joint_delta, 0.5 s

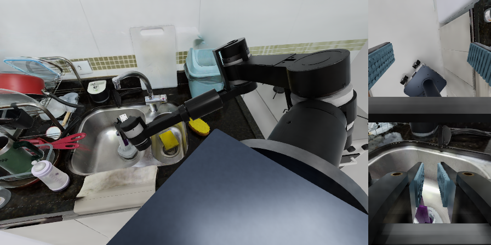R joints -31 61 -81 -5 65 103, 718 -296 73, 87 -23 -45, -28 -96 -5, 17. L joints -54 -3 -110 78 -124 119, 355 495 425, 31 0 -95, 62 -76 20, 84. Torso joints 378. Base. Head -50 48. Camera 87 -47 712, 44 -51 -74, -77 -64 -1

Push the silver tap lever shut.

R646376386803635434507 B500500500
